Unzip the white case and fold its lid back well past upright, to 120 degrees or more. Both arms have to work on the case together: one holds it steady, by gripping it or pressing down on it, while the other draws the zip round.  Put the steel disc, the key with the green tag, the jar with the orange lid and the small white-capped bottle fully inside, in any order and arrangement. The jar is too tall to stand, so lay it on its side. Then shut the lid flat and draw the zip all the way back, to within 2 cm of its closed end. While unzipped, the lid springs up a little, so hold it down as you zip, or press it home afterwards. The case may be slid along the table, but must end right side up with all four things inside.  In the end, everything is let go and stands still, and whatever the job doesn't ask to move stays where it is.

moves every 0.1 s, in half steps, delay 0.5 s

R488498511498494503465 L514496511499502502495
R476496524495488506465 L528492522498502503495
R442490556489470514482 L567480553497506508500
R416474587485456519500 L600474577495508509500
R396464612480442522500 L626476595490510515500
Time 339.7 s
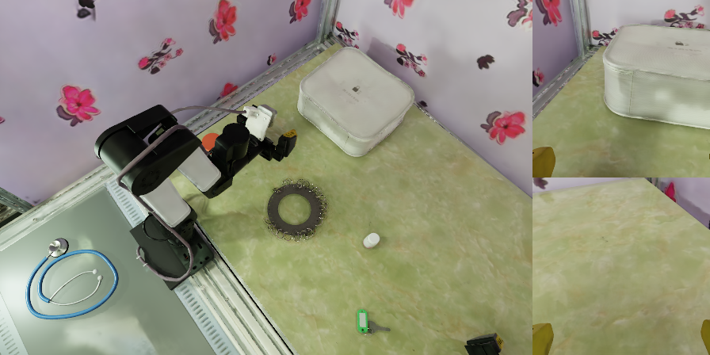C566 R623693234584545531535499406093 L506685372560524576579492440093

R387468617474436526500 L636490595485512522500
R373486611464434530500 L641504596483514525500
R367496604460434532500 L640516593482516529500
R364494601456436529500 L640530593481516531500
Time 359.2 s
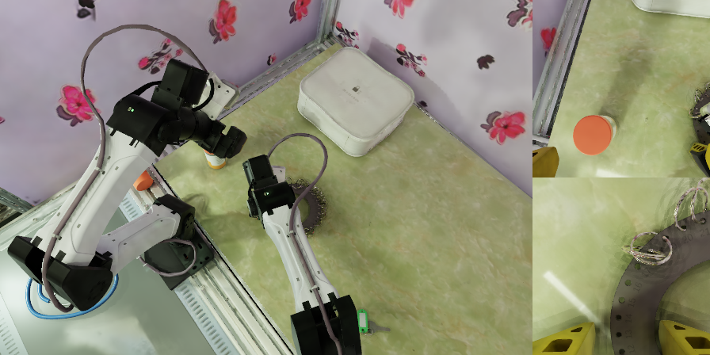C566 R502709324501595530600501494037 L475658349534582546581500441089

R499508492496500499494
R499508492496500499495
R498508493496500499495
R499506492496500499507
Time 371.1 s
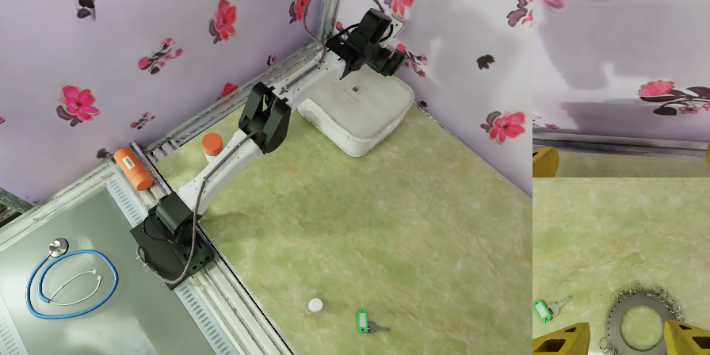C566 R586658230537583542574501433045 L581682430562552559569500428089

L500492500
L500492500
L500494500
L498492499
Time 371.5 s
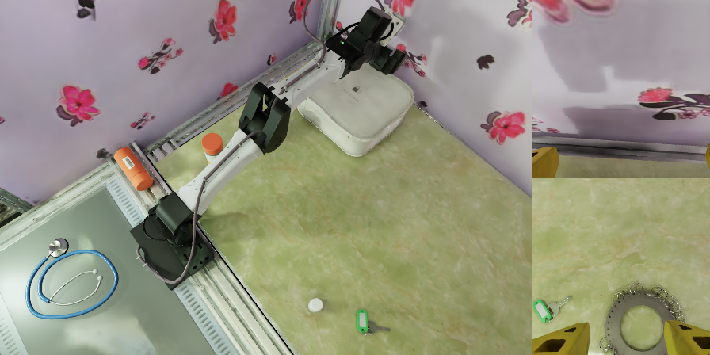C566 R586658230537583542574501433045 L581681430562551560569500428089

L501492498
R492504517501494498460 L500500497
R485506532501486496460 L500506497499500502500
R464516574503470492476 L498520499498500503500
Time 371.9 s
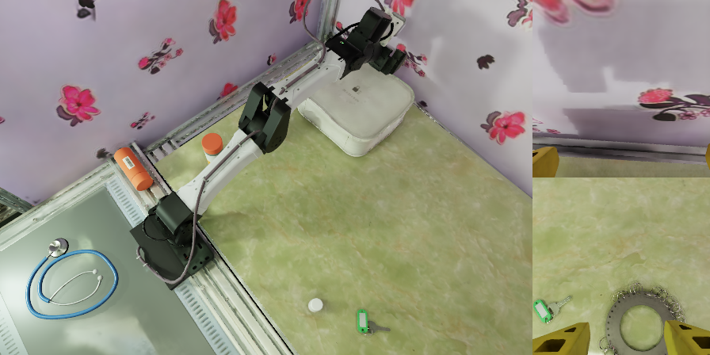C566 R586658230537583542574501433045 L581681430562550560569500428089

R449524610507458488500 L498526499496500505500
R437534641512454484500 L498532499496500505500
R438534652516460482500 L498540499495500506500
R439530664524468483500 L481606485481500521500
R443522669528474484500 L465672470467500535500
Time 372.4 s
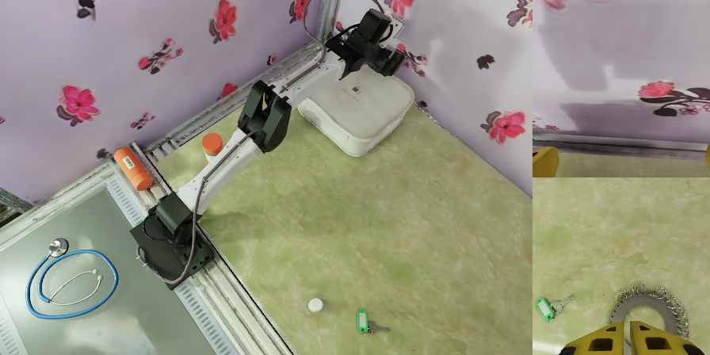C566 R583658234534582545579501439000 L581682430562552559569500428089

R442518673532482485500 L444732448452500551500
R440516675534486486500 L425774430443500562500
R436510677537490489500 L430736437449500554500
R435498681540494491500 L429726438451498553500
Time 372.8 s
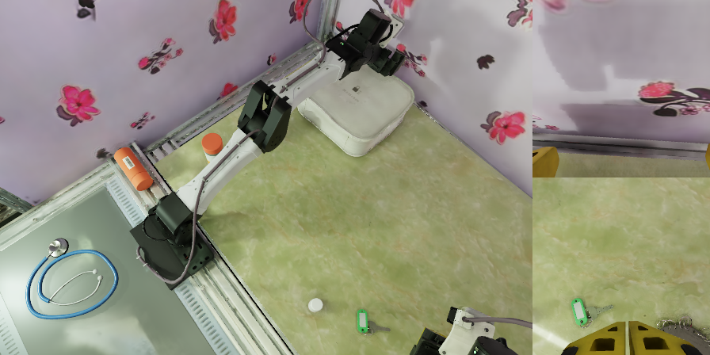C566 R569665256522581555594498466000 L581682430562551559569500428089

R434484690545498492500 L426710439451496553500
R431480690548500494500 L422696438449494554500
R429484686547504496500 L414674437449490554500
R427490679544506499500 L410650436449486554500
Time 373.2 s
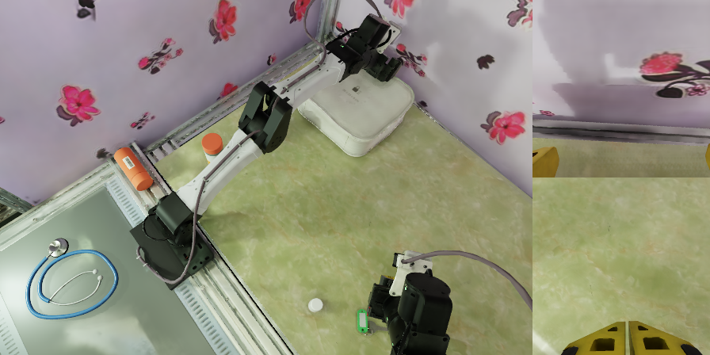C566 R557675279516577562598495481000 L580688429559557557569500428089

R425492678543508501500 L403624436449482551500
R422494676542510502500 L403598439453478547500
R425496662537510504500 L406584438455478544500
R429500648535512505500 L412572440459478539500
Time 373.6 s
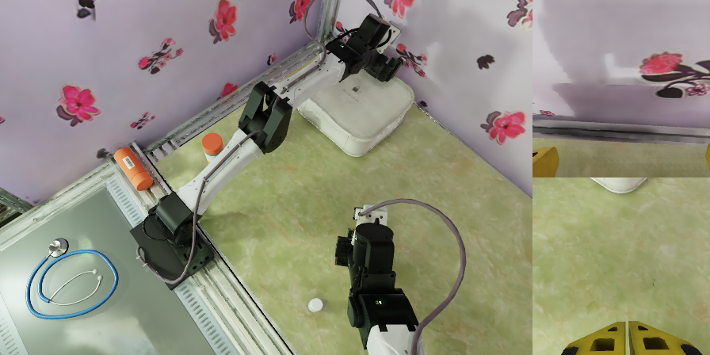C566 R546680306514568572599494487000 L579688429559557557569500428089

R447498609528512504500 L425568450463482534500
R462498577522512505500 L437564457468486531500
R479496539515510504500 L449564465472490526500
R488492521513508503500 L458564466476492524500
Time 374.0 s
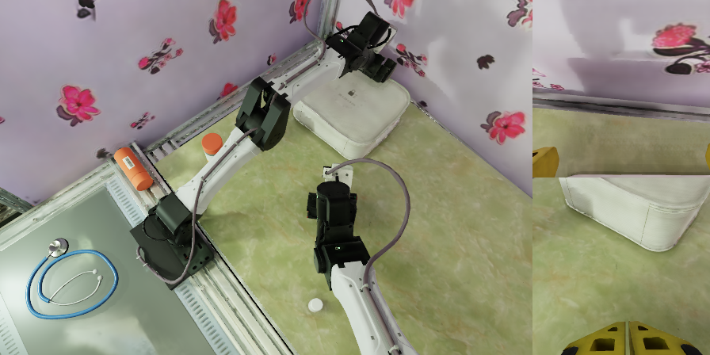C566 R533683334514557581599495486000 L572688425549568555574500433088

R490496510509506502500 L462564470477494523500
R488498508509506502500 L464564471480496522500
R488498508509506502500 L464564474480496522500
R488498508509506502500 L467566477481496521500
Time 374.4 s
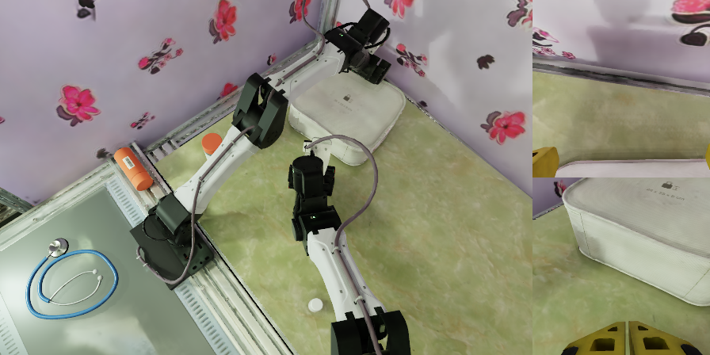C566 R527684348515550586599498484000 L567688422542574552578499437088

R488498508508504503500 L467564477481496521500
R491500505506502502500 L473562479484498518500
R496498505 L476560481485498516500
R500496503 L481558482486500514500
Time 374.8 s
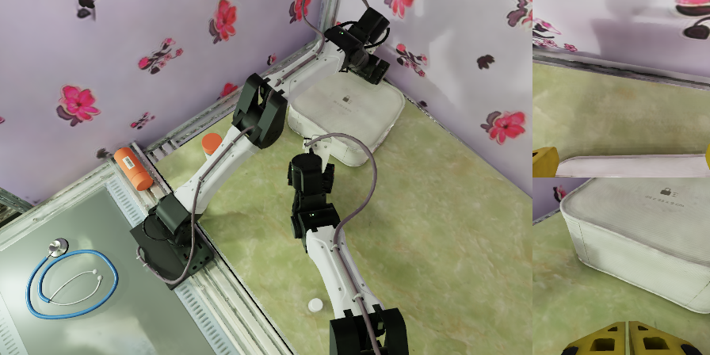C566 R527684348516549586598498483000 L567688422541575551578499438088

L481558482486500514500
L481556482486500514500
L481556482486500514500
L481556482486500514500
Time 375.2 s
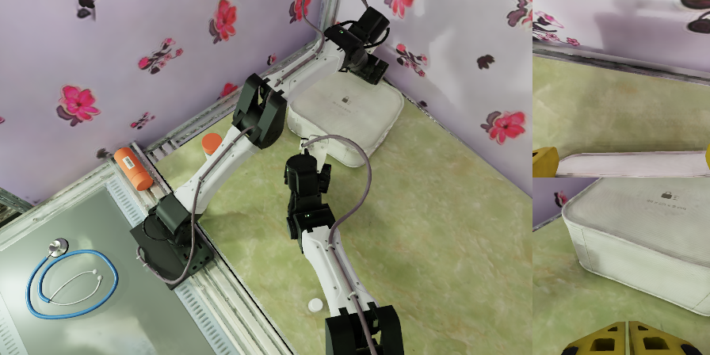C566 R526684349517546587598499481000 L565688421539577551579499439088

L481556482486500514500
L482556481486500514500
R507512508 L490546487493500509460
R515522517 L499538494496500505460
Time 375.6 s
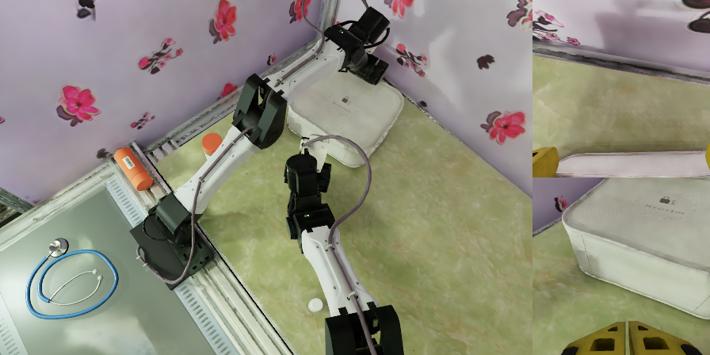C566 R526684349517546587598500481000 L565688421539577551579500439088

R526538531 L516518505505502497460
R539548541498500499500 L528496512513504490460
R548554549 L542486518520504485460
R557554550 L552472521523504480480
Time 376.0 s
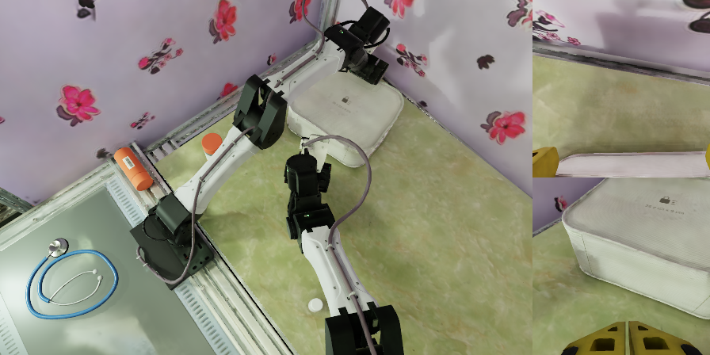C566 R526684349517545587598500481000 L565688421538577551580500440070

R551542545 L540478504514506488500
R540532540 L529484492507506495500
R524514527 L522484489502506497500
R517504521498494499500 L518484484501506498500
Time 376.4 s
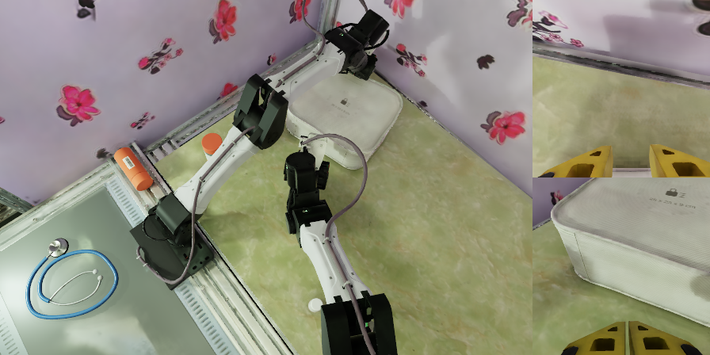C566 R528691355518546587598500480000 L566690424539574554581500441001

R513502510497494498500 L514492483498506499500
R512506502496496499500 L512500482497506500500
R512516492492494497500 L507506478495506503500
R510518487491494498500 L506510474493506505500
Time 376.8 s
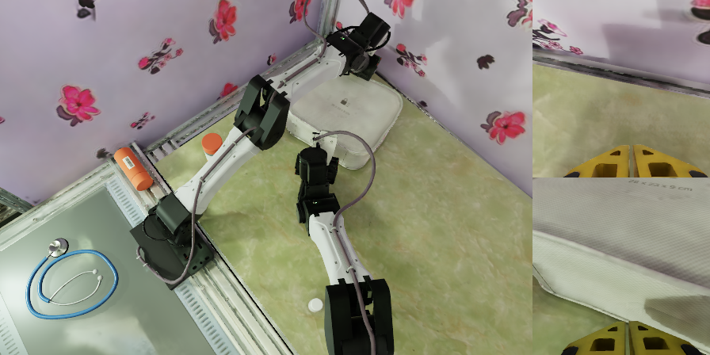C566 R534698362519545587598500478000 L567690424539573556581501442000

R509516476491492498500 L493510467488502508500
R507514465492492497500 L484508456484500510500
R506502454491490498500 L463516440474496520500
R505460455498490499500 L447524422464492525500
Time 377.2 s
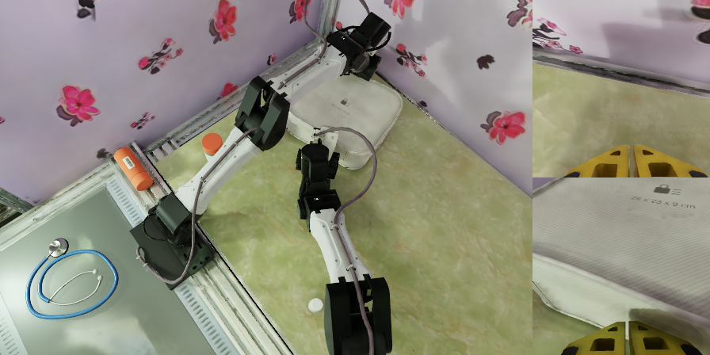C566 R534696364519543588598501479000 L567690424539574555581501442000

R500414462506488502500 L434528412459490529500
R500410459506488502500 L427530406456488529500
R499416456504486501500 L421532399452486531500
R500426454504486501500 L420532395451486533500
R502430453503486500500 L422528389450486531500
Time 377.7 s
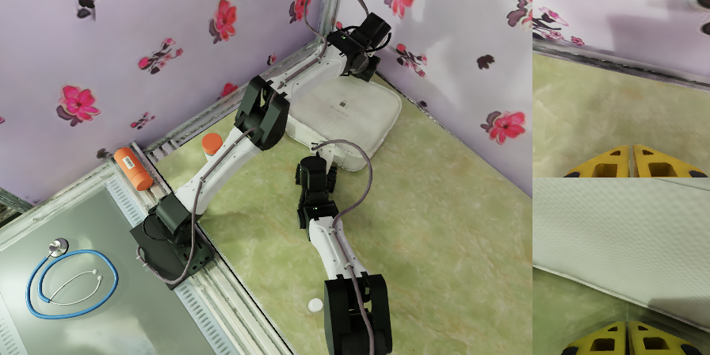C566 R534708356518551584598498480000 L565691421535577553583501445000

R504428457504486501500 L420526383447484532500
R505422458507486501500 L419522377444484532500
R507418459507488501500 L418518371442484531500
R508418461507488501500 L422510369442484528500
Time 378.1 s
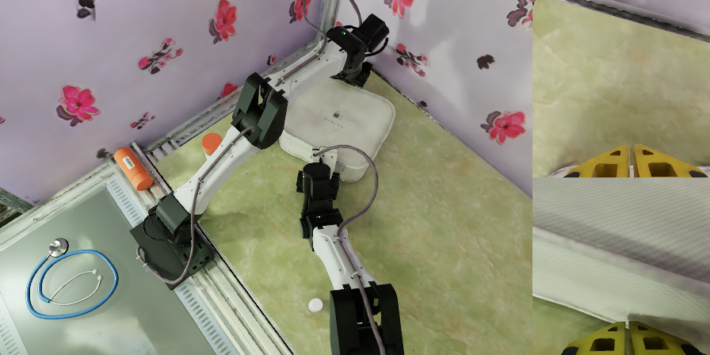C566 R533703349514554583599499484000 L556693413523587543588501452000

R510418462509486502500 L425506369442484525500
R513418462509486502500 L429500367441482520500
R515418461509486502500 L432496367441482517500
R520418465509488502500 L438492366444480512500
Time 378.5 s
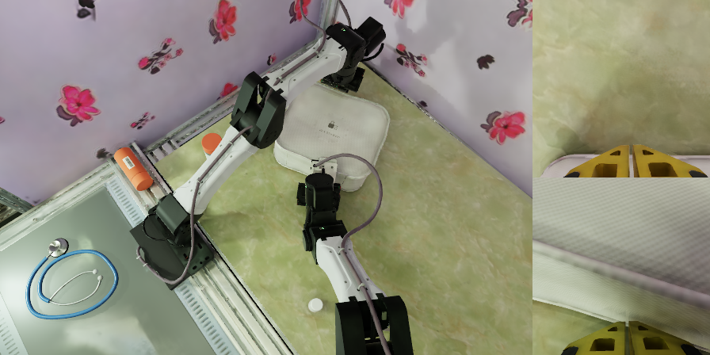C566 R532703340509559581599499490000 L548695406511594532593502462000

R523418467510490500500 L445488367447480509500
R528418468513490500500 L449484368447478506500
R531418471516490500500 L459482368446478503500
R534418473520490501500 L464478369446478501500
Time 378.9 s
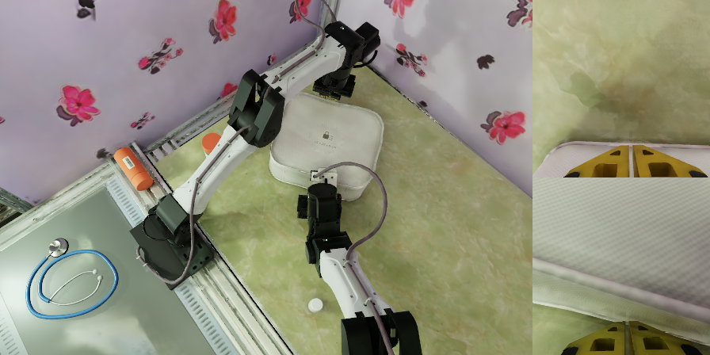C566 R531702331504563577600499495000 L540696397501598520596505473000

R531418476522490502500 L465474370447476499500
R532418479524490501500 L469470371448474497500
R531418484526490503500 L471466375450474496500
R533418488527492501500 L477460377451472491500
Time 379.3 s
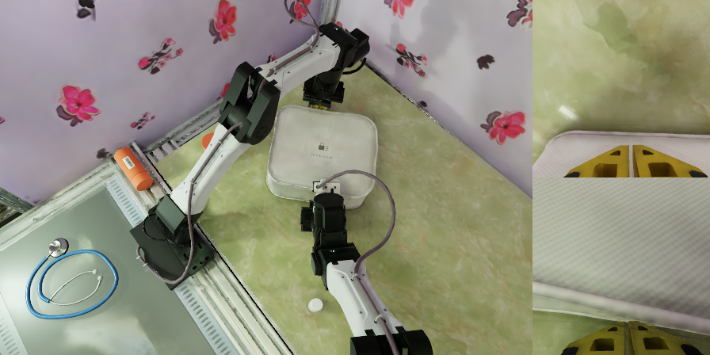C566 R533702323501568573600500499000 L532697388495600506599506486000

R533418490529490502500 L480456380450472489500
R533418493530490501500 L485454384450470486500
R534418496530488501500 L493450387451470481500
R533420500530488501500 L496448392455474480500
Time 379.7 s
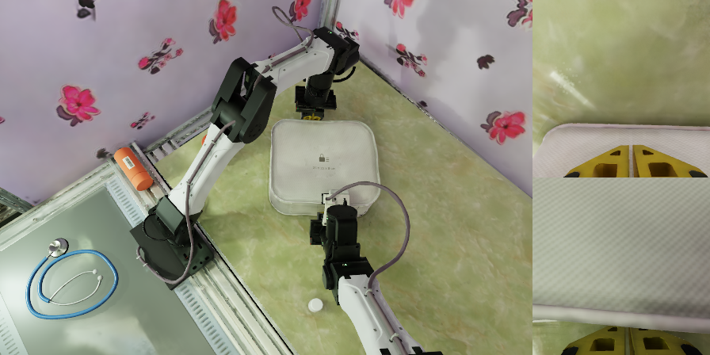C566 R537702315499570571600500501000 L526699378494599490600506501000

R530420504529486502500 L500446398459480478500
R528422507529482502500 L506446405467484474500
R525424507529478502500 L511446412474486472500
R518426509529474502500 L517446417481488469500
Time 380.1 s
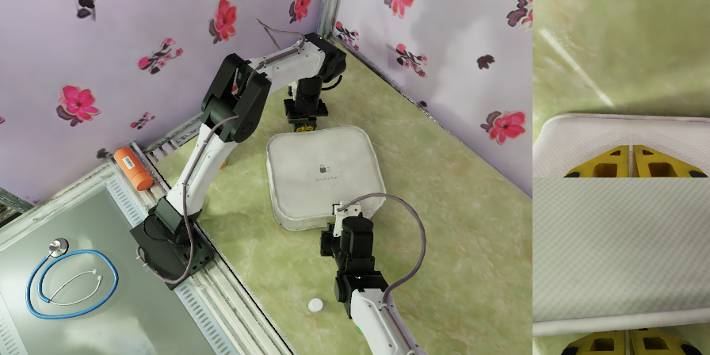C566 R543702309498571571600500502000 L521700368497596472598508518000

R515428510526470503500 L524448425485488468500
R510430513526466503500 L528448430490488467500
R508434512523464503500 L531448432495488465500
R508438516520462503500 L535448436497488465500
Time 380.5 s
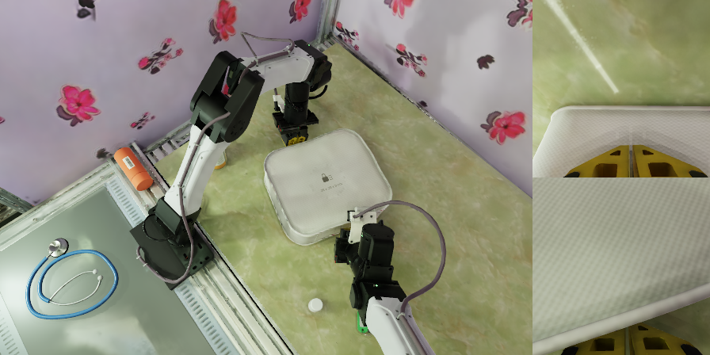C566 R552702306498571570600501502000 L515700357500591458595513528000

R508442519519460505500 L540450440500490464500
R505448522516456505500 L542452444503490464500
R497464520512454507500 L543456445503490464500
R484478513508454509500 L546456452503492464500
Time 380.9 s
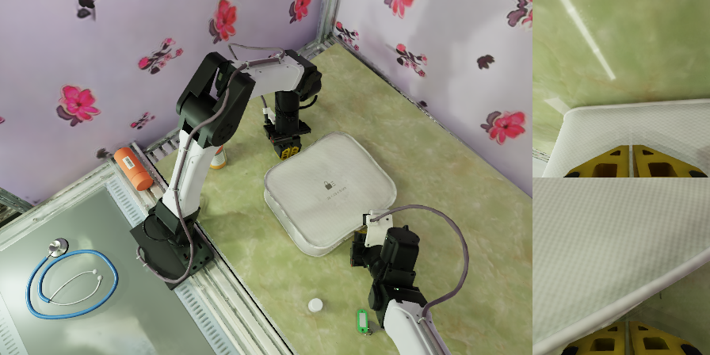C566 R558701305493570572600501509000 L511699349505589454593513534000

R474484507505454509500 L551456459503492464500
R464486500504458511500 L553458468503496464500
R458488498503464512500 L554458474500498464500
R476498486497478510500 L539464490505500471500
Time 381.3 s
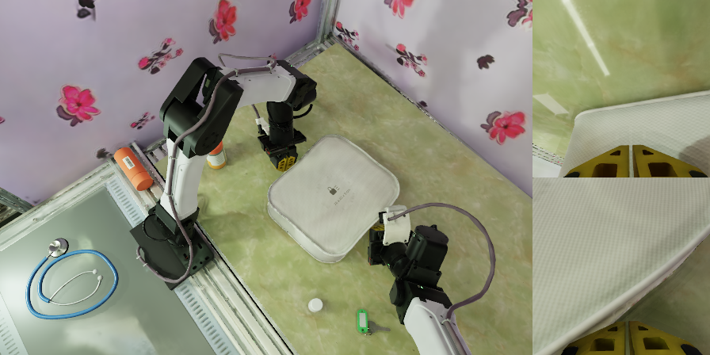C566 R566697308487566574598499518000 L509698342509589456591511540000

R496508476492490507500 L524470501510502477500
R511504463492492507500 L508466516510502477500
R525498449492492507500 L492460529510504477500
R520498452492492507500 L494460526509504479500
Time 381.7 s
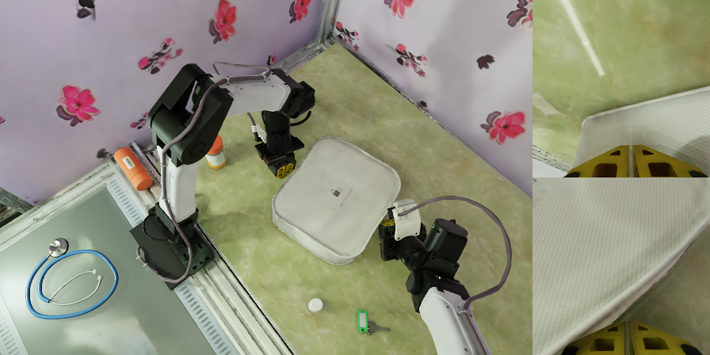C566 R569696310481566573596498528000 L509698338510590458589511544000

R508496461494492508500 L498462519508506481500
R488492470495490509500 L506464505508508481500
R481490475497488508500 L510464500508508483500
R480488477497490508500 L511464499508508483500
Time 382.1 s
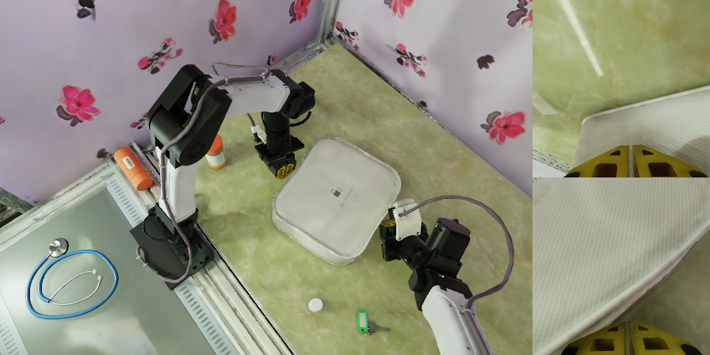C566 R571697309480567572596498529000 L509697339512590458589509545000

R480488477497490508500 L511464499508508483500
R485486480499492507500 L510468500507506485500
R490484484501494506500 L507478498503504490500
R496486489 L505490497499502492500
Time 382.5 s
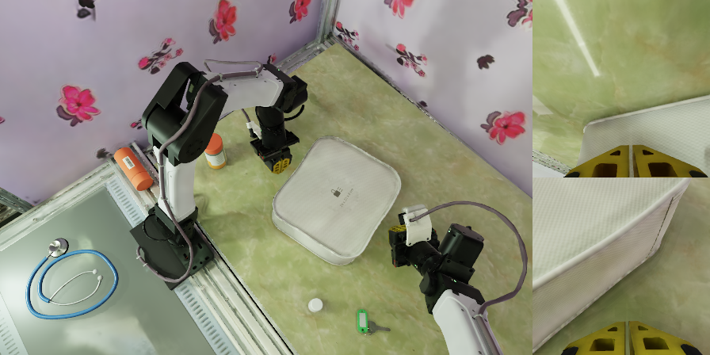C566 R575698307480568571596498529000 L507697342513590459588508547000

R499496492 L505496497
R501506493 L504498498
R499510494
R501506498
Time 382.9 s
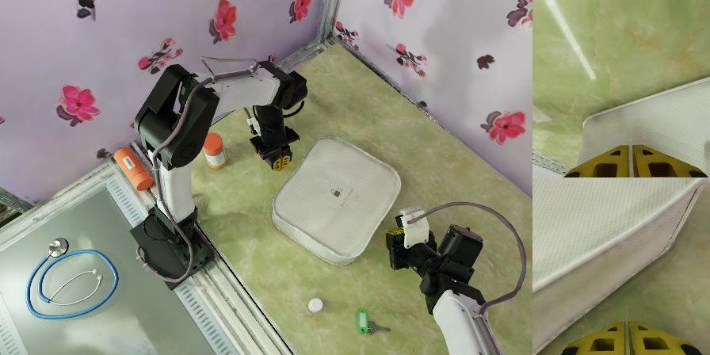C566 R572697305475568569594501533000 L507693342517591462590501544000

R503504500
R502502501
R502502501
hold
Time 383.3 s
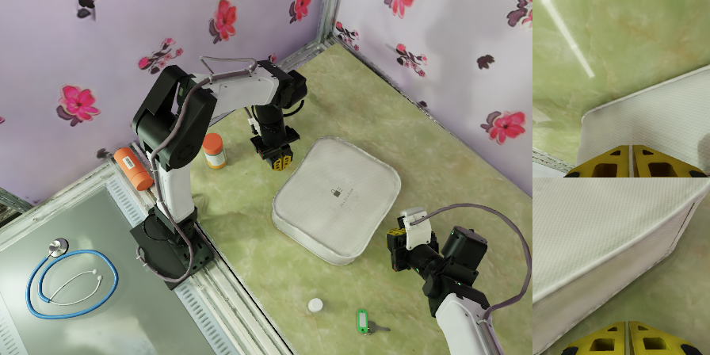C566 R572696304474567569594502534000 L508693341519590461590500543000

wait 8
R503492500 L499492502502500501536
R506482499 L498480503500500503536
R509452495 L492450507500500503523
R513424493 L488422511
R487394523502484497500 L500412526506522489500
R457378555508464496500 L511418532509546482500
R409402583507440501500 L518448529511570476500
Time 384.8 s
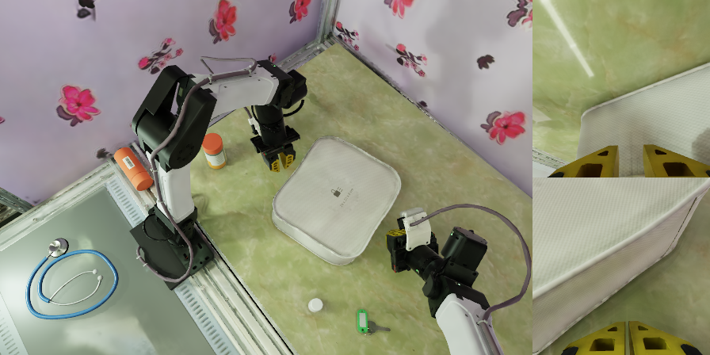C566 R572696304474568569594502533000 L508692341519590461590499543035

R363446593501422506500 L522476527513584474500
R338516591491414511500 L517504521511592473500
R335560579486414514500 L515512517514596470500
R370578548486432514500 L516508518517598465500
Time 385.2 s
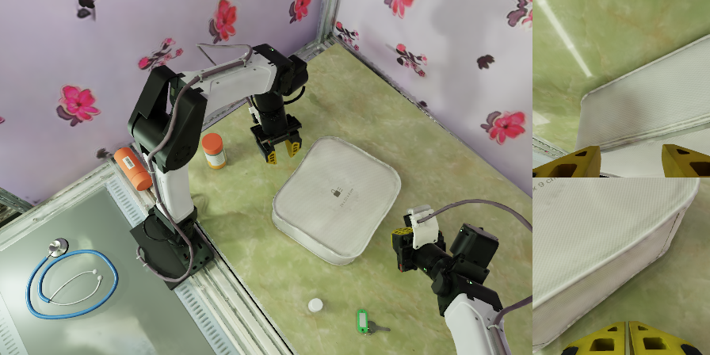C566 R574684307474568569594500535000 L510680345522591464593492537035

R402574524490448513500 L519506518520598462500
R440576488484468510500 L521506519521600461500
R467578477481482505500 L521510519521600461500
R480590467473492502500 L521512519521600461500
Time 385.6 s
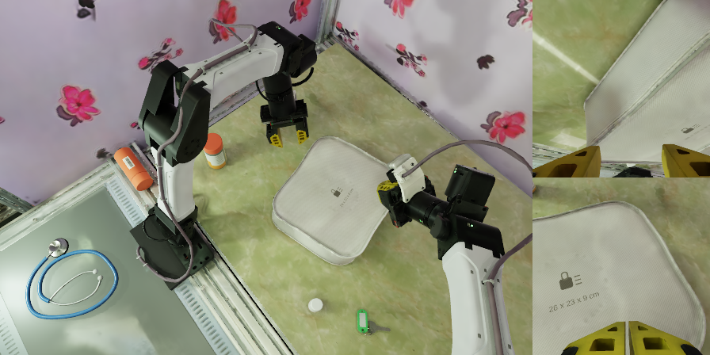C566 R555674328450563559574495567000 L514676350522590463597475497035

R487604462467496500500 L521512519523600462500
R489616456461498497500 L521512519523600462500
R491630450457500496500 L522512520523600462500
R495646442451500494500 L524514519523600462500
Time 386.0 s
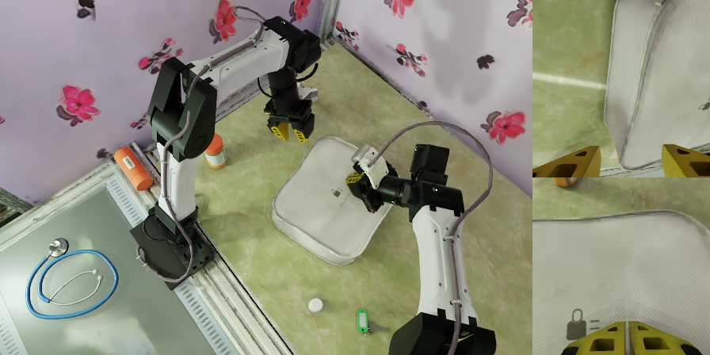C566 R546684331439564546560500580000 L516675352523590464578461452035

R495662432445502492500 L524516519523602462500
R498678422438502492500 L524516519523602462500
R500694413432504489500 L526518518523602462500
R501712399423504488500 L526520518523602462500
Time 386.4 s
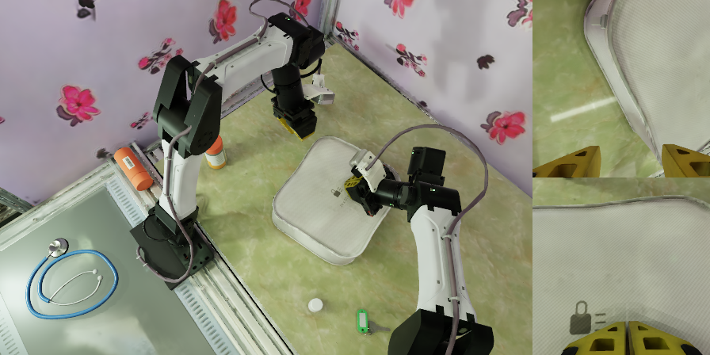C566 R546686331439565545560501580000 L518675355524591465540458418035

R504730386416504484500 L528522517521602463500
R507746373407504482500 L531528519519602464500
R508762358401504480500 L534534522519604464500
R511776348395506478500 L539546525513600467500
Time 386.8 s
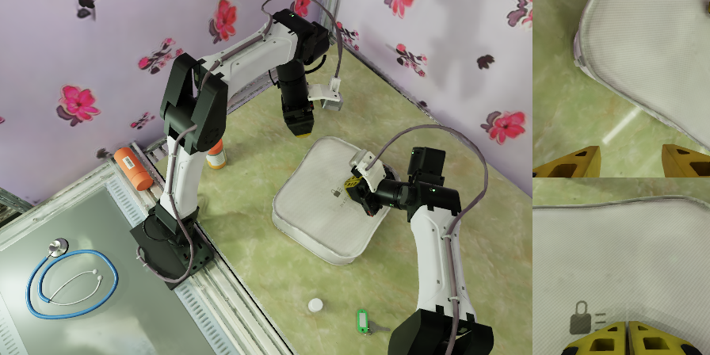C566 R546686331439565545560501580000 L521675358524591466490467406035

R512790336389506476500 L543554526511596470500
R512794333387506475500 L536550519505576478500
R513796329385504475500 L525544507501560486500
R513788329387504475500 L512528494496538492500
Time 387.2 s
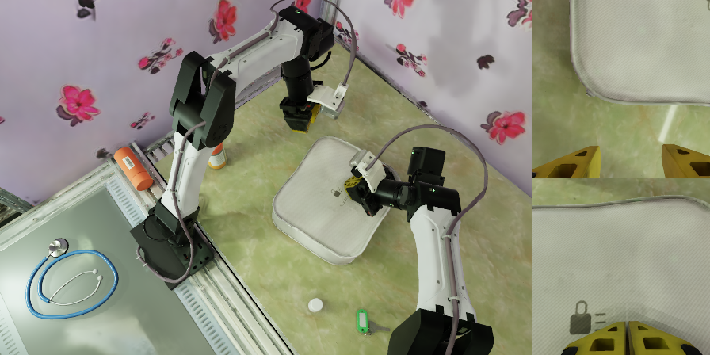C566 R546686331439565545560501580000 L524677362524591466443485419035

R513786329387504475500 L507518491495524496500
R513786329387504475500 L504518488493514499500
R513786329387504475500 L504518488492508504500
R513786329387504475500 L506518489492506504500
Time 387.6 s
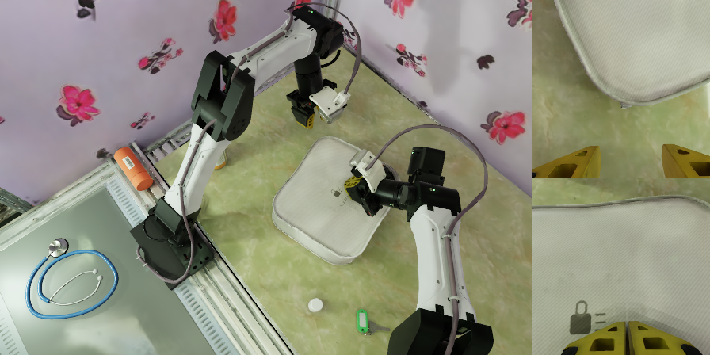C566 R546686331439565545560501580000 L530683368522591464416499446035

R513786329387504475500 L506520489492504504500
R513786329387504475500 L505520491492504504500
R513786329387504475500 L501512493493502502500
R513786329387504475500 L501504496
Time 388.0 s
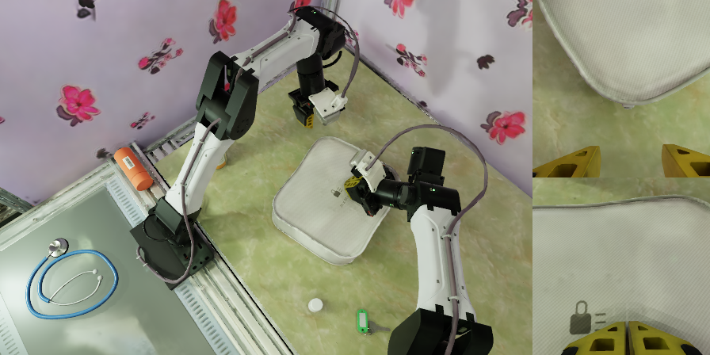C566 R546686331439565545560501580000 L530683368522590463411503454035

R513786329387504475500
R513786329387504475500 L500496500
R513786329387504475500
R513786329387504475500
